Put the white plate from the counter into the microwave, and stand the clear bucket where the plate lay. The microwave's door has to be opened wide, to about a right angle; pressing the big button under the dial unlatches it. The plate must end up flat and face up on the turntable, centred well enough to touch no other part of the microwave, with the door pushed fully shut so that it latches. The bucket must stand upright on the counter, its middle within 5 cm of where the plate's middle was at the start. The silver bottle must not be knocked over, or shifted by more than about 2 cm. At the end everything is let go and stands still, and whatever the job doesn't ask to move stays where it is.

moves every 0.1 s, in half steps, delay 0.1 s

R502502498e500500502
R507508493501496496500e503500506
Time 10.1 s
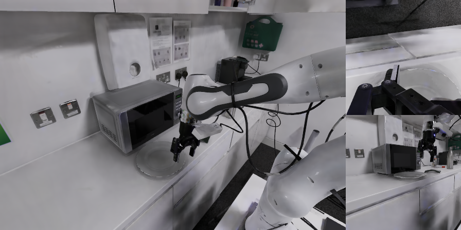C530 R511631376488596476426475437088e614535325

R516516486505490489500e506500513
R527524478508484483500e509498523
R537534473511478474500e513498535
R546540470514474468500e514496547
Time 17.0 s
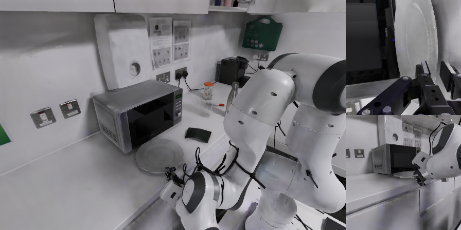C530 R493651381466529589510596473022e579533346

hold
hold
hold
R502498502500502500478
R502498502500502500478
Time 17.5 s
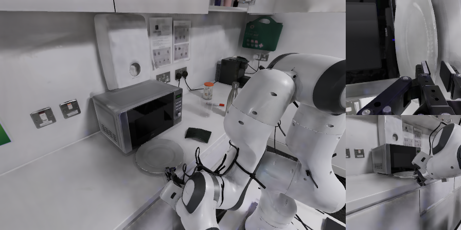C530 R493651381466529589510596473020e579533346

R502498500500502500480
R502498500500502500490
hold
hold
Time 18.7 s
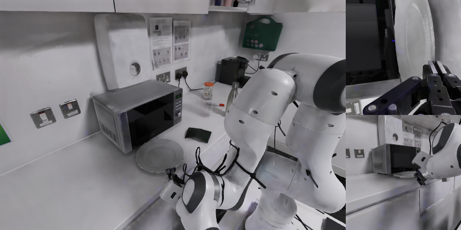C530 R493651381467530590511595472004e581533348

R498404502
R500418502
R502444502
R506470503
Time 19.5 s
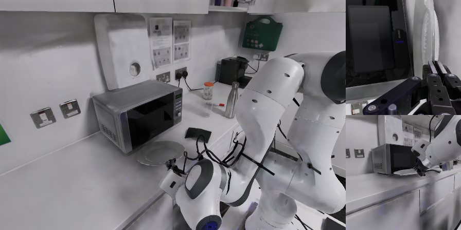C530 R494640381468531589511595471005e592533359

R494492503
R492492503
R492494503
R494494501
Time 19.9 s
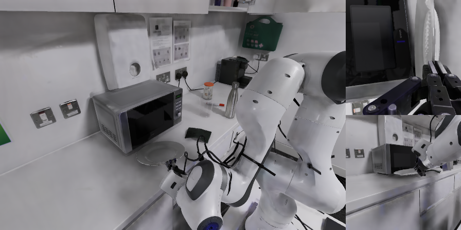C530 R494639381467530589511595472005e592533359

R496496501
hold
hold
hold
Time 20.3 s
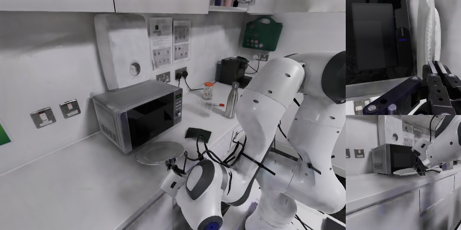C530 R493639382466529589511596473005e592533360

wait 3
R489502479
R478504457
R465504432500492500495
R454506411502484500495
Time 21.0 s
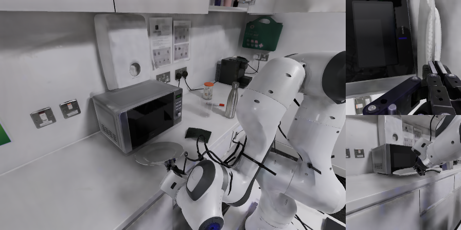C530 R492638379464529589511596473005e591533359

R449510408502480500495
R449514406500478500495
R447516404500476500495
R445516405500476502495
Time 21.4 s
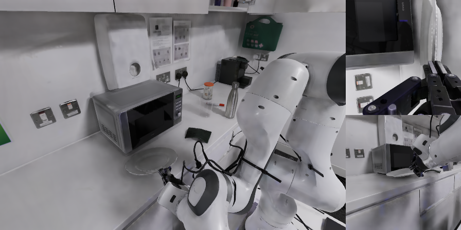C530 R486637366453528584514596476005e588533355

R441516403500472502495
R438516401500472502495
R438516401498472502495
R440516401498470502495
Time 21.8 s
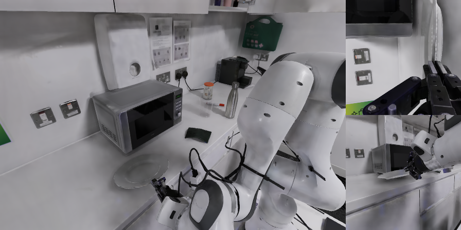C530 R479637353442527577517596479005e585532350

R440518399498470502495
R443520403498472502495
R445528405498474502495
R448536412498476502495
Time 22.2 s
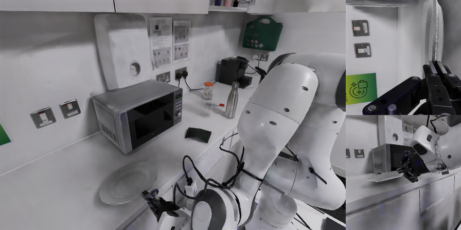C530 R472638341430526567519597483005e583532345

R456538427498480502495
R467550448496486501495
R477558463496492501495
R484562474494496499495
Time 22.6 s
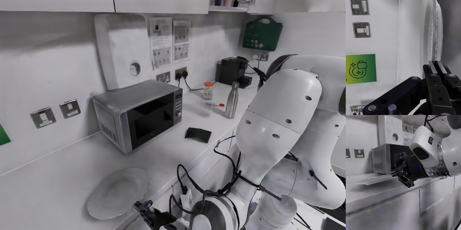C530 R468640334425524561520597486005e579533339

R487562478494498499495
R489556479494498499495
R490552483494500499495
R492552485494500497495
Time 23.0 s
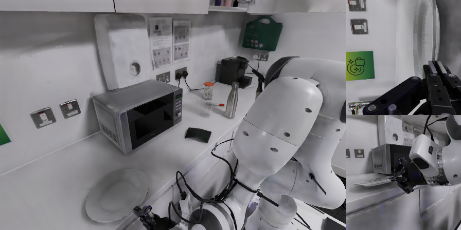C530 R467644333424523561519597487005e577533334

R492552485494500497496
R494552487492500497496
R494548489492500497496
R494542489494500497496
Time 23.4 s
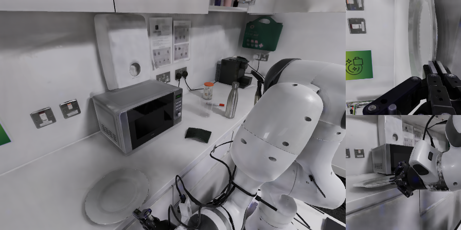C530 R467647332424523561519597487005e575534331

R494536489494500497496
R494532489494500497496
R494532489494500497496
R497530490492500497496
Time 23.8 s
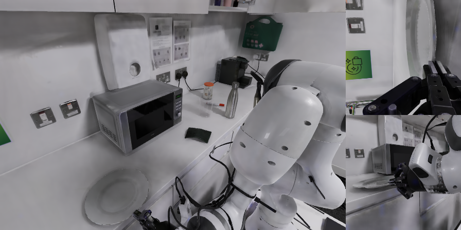C530 R467648332424523560519597487004e574535329

R497528490494500497496
R497520494
R498512498
R500506500
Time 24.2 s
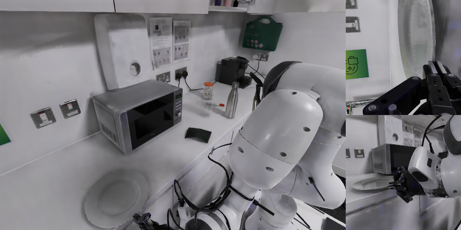C530 R466651331424525559520597484004e573535327

R502504502
R504502503
R506502503
R506502503
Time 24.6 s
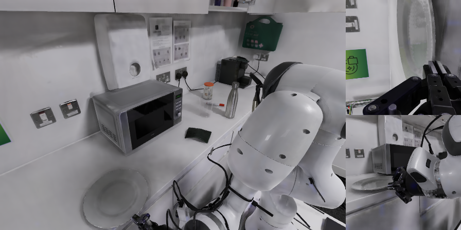C530 R466652330424525559520597484004e572535326

R506502503
R506502503
R506502503
R506502503
R506502503
R504502503500502498516
R504502503500502498516
R504502503500502498516
R500494502500502502507
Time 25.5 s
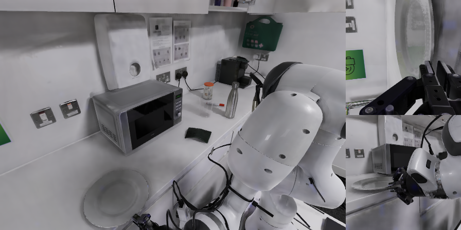C530 R467653331425527560522596484020e572535326

R496490501
R496490501
R496490501
R496490501
R496490501
R496490499
R498494498
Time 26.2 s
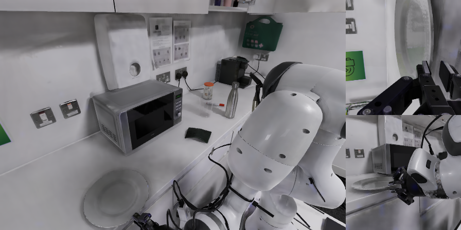C530 R467652331425527560521596484020e573535327

R498496498
hold
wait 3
R524500481
R546500464
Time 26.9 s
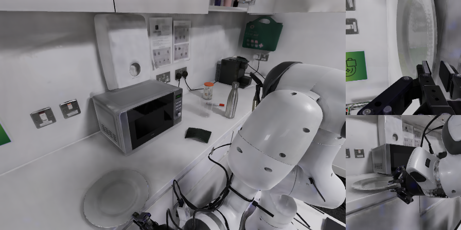C530 R466652331425526560521596484020e573535327

R563488457498502498500
R573474460497504496500
R567434491490510487500
R559398518485516480500
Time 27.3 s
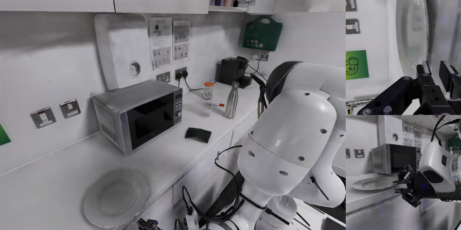C530 R474649324426527562520596482020e577534332

R551398552481520478480
R550414574479520481480
R547444580481516482482
R546472589484518486492
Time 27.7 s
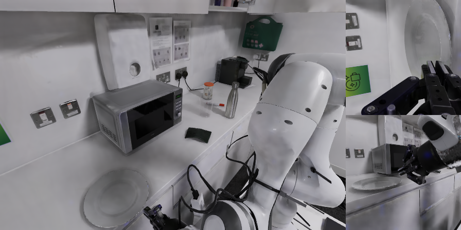C530 R479634331436537567524593472000e587532350

R545488593486518488500
R543496595488520489500
R534500572493514491500
R534500572491514491500
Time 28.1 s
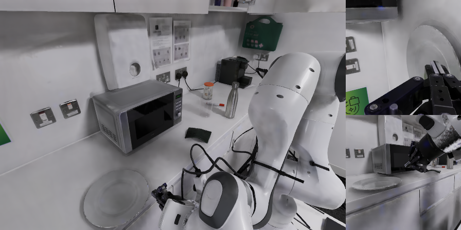C530 R484632344444544571524590464000e594534363

R534498576491516491500
R536496590489520491500
R527498569491514491500
R530498571491514491500
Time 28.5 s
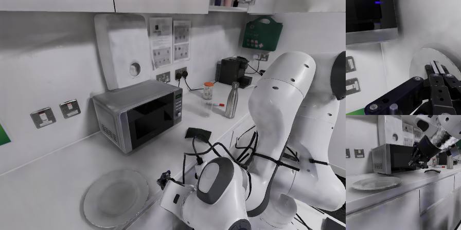C530 R488631355452548574522588458000e600537370

R532498576489516491500
R536498588489520491500
R529500569491514493500
R530498571491514493500
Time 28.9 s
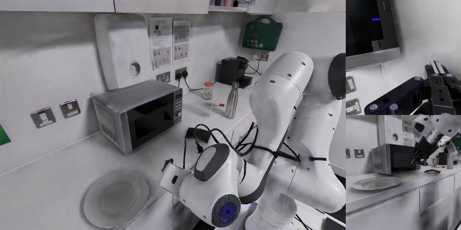C530 R491630366460552576520585452000e606540376

R532498574491514493500
R534498586489518491500
R527500567491512493500
R527500569491512493500
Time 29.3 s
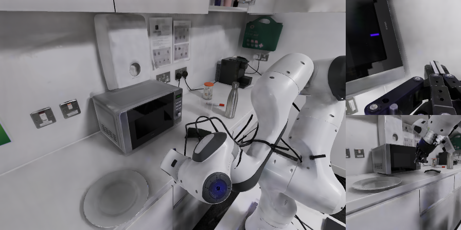C530 R495629377468556577517583447000e613543379

R526500573491512495500
R530500587491514493500
R521498568493510495500
R520496572496508497500
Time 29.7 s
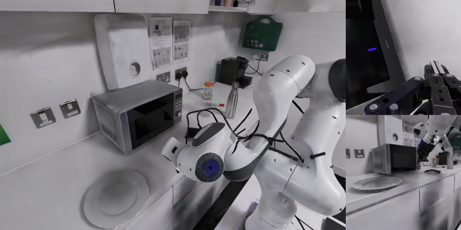C530 R500630388476560576515580442000e619547381

R517494578496506497500
R518494592497508496500
R510494575
R510496577500502500500
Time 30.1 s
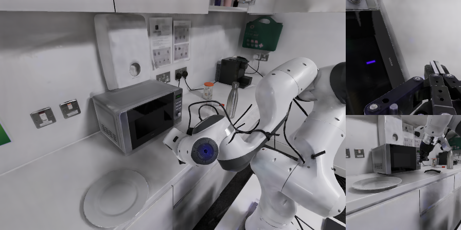C530 R504630398482563576513578438000e625550382

R509498580500502500500
R512502591498502500500
R506500572
R506502574
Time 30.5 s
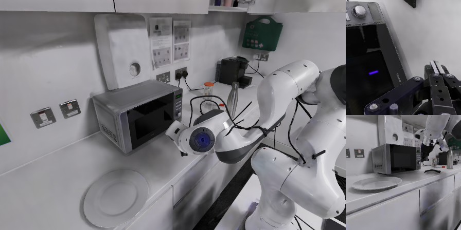C530 R508630409486564576511577437000e629552383

R507502580
R510506591500494500500
R506504572500494500500
R506506574502492500500
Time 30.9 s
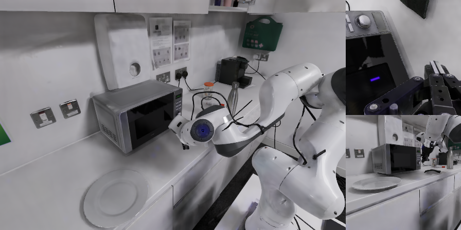C530 R511632420487564575511577437000e634555382

R504506578504490501500
R508510592504488501500
R506508572502490502500
R508510574504488501500
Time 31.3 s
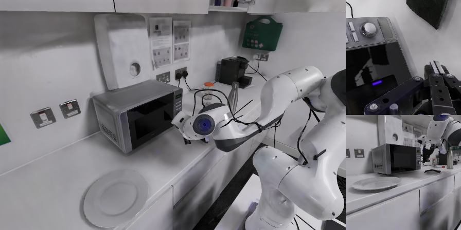C530 R513633431486564576512577438000e637557382

R506510578504486501500
R508516590506484503500
R505512570504486501500
R508512572504484501500
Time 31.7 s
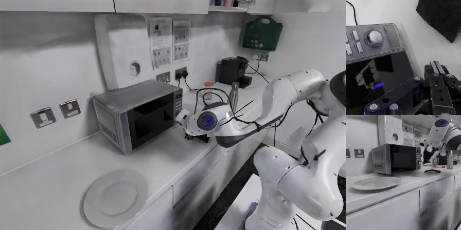C530 R516636442483562576514578439000e640559381

R506510576506482503500
R510514589508482503500
R507512570506486501500
R506512572506484501500
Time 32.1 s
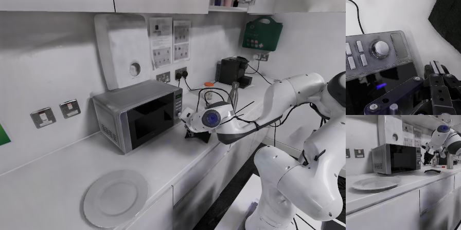C530 R519638453479560577516580442000e643562382

R500512577506482503500
R501516585506482503500
R490524590506482503500
R474530588508480503500
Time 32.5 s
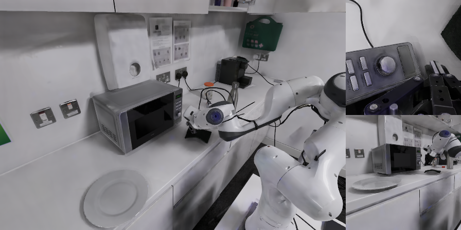C530 R522641464475559577517581444000e643565384

R463526570508482503500
R451524559506484501500
R450520551506484501500
R452518547506484501500
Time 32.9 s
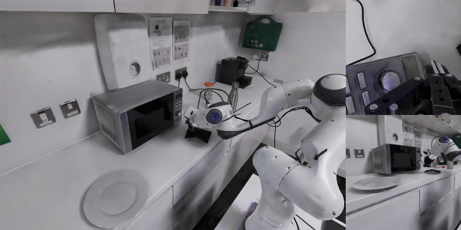C530 R519645473472557577519582447000e641568390

R461512538504486501500
R464508531504488501500
R465504527504490501500
R465502525504490501500
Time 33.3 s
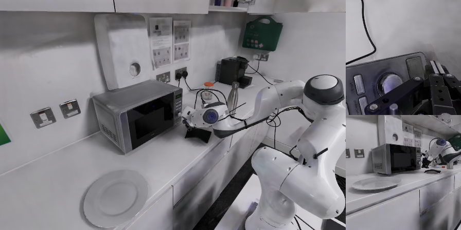C530 R515647478470556577520583448000e638571395

R470502520504490501500
R472500520502490502500
R472500518502490502500
R472500520502490502500
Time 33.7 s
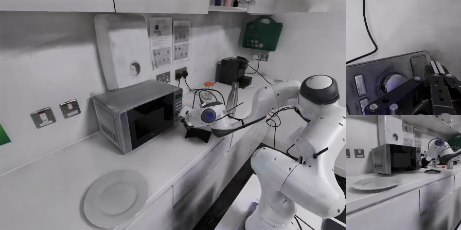C530 R513647480470556577520583448000e637571397

R470502520502492502500
R472502516502492502500
R475502511502492502500
R481500509502492502500
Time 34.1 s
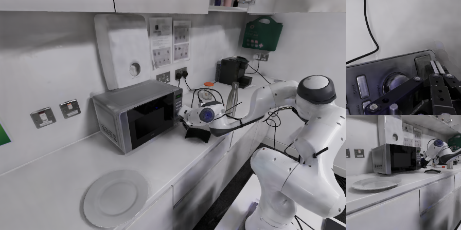C530 R511648482469556577520583448000e635572398

R485500508502492500500
R487500508502492500500
R487500508502492500500
R487500506502492502500
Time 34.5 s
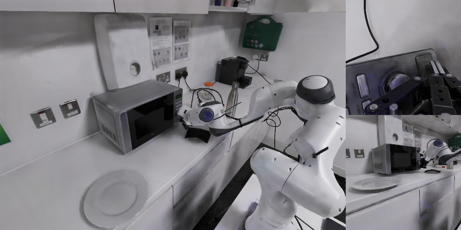C530 R511648482468556577521583448000e635573399

R489500506502494502500
R490500503
R492498501
R492496501
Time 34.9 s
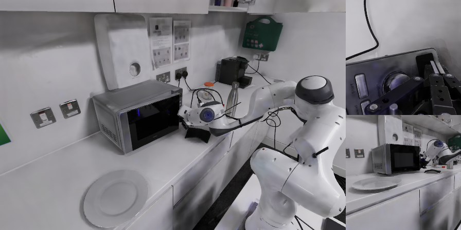C530 R510648482467555576522583449000e635573399

R492496501
R492496501
R492496501
R492496501
R492496501
R492496501
R492496501
R511484480
R529474460
R543466444
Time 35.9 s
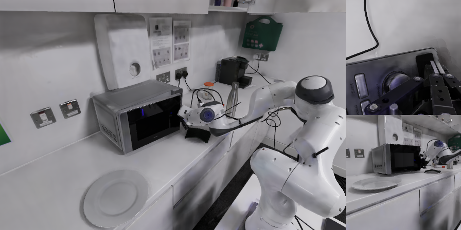C530 R510647482466555576522583449000e637573397

R561456427
R574456417
R574464419497504494500
R566452418490504489500
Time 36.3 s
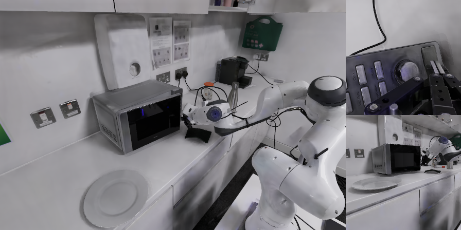C530 R515639474463552577520585451000e643570390

R554438420484502484500
R533410429477502481500
R516394439473500477500
R501386447470500474500
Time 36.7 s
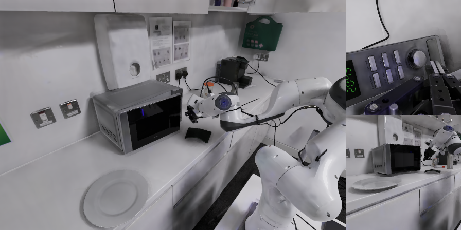C530 R519623466463560571522580444000e648565379

R492386455468500472500
R489386461468500470500
R487388463466500470500
R483388464464500471500
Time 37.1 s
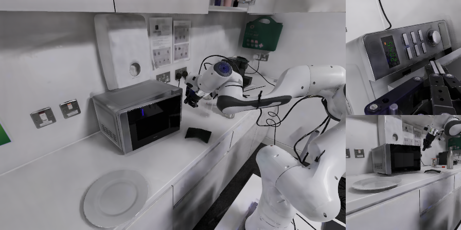C530 R516600462466572560529569434000e645559375

R477386463464498471500
R484430468472500473500
R490470473483502478500
R501508478489504479500
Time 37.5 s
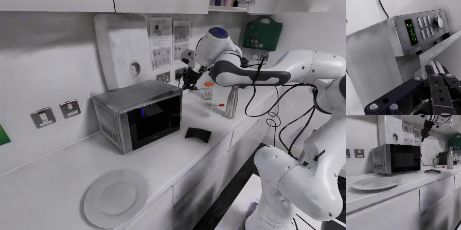C530 R512582460469581550535559427000e639556378

R509526479491504481500
R513530478492504483500
R511530478492504485500
R510522483494504487500
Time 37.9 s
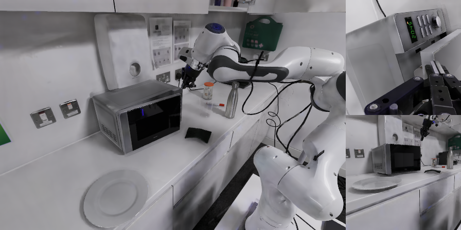C530 R512584458472583548536555425000e637554378

R507514489499502490500
R505506493501502494500
R506500499
R508498501
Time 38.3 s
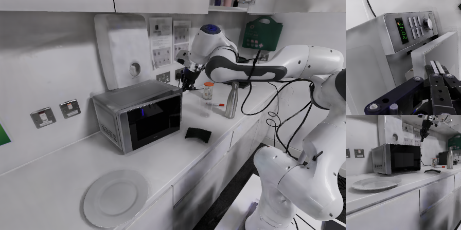C530 R512586457477585547538553424000e635552377

R506498501
hold
hold
R497502496
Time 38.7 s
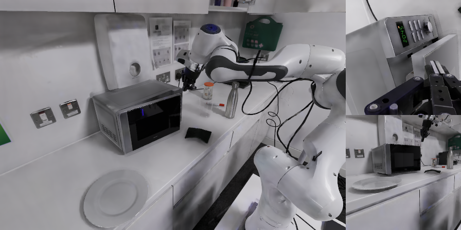C530 R513585457477585548538553424000e634551376

R497502496
R497502496
R497502496
R497502496
R474502514487498496500
R450504531477498491500
R441502544472500488500
R427496560471502482500
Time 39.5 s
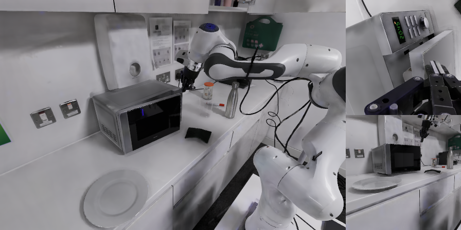C530 R510588458477589539540545420000e629551380

R420490567471502478500
R432484562477504479500
R443492554483504482500
R458504546488506485500
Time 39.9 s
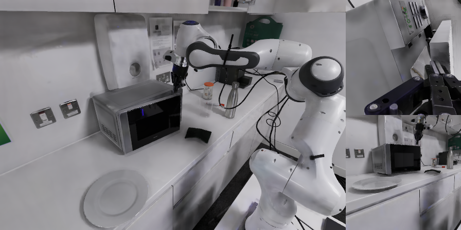C530 R499590465484596524544529415000e613550389

R479528535494504489500
R492548529497504492500
R514542502499504494500
R528532482
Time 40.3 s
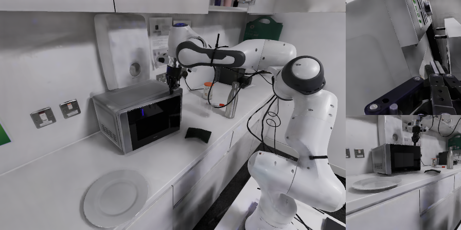C530 R496596467488597520544523413000e606549391

R538518454
R544510434
R538506436502504502500
R533508429503506504500
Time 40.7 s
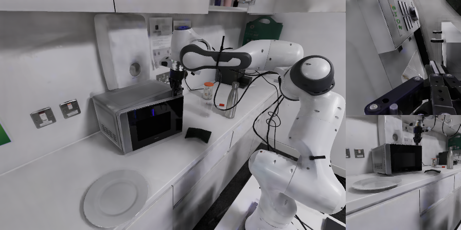C530 R502597459490597521546523414000e612549388

R530510423503506504500
R529510417501506504500
R531510413501506504500
R530508411501506504500
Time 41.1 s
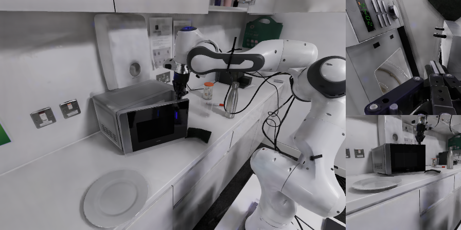C530 R507597447490597521546523414000e620548383

R532508409501506504500
R528508405
R523508404
R521508402
